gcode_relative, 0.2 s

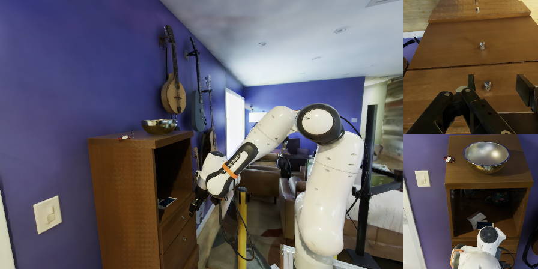R 502 -59 204, 40 0 -91, 1 100 0, 53. Camera 113 620 695, 43 -89 -12, -90 -43 -4

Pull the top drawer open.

G91 G1 X6.2 Y-0.5 Z-4.7 A-0.1 B1.0 C0.5 S45.4
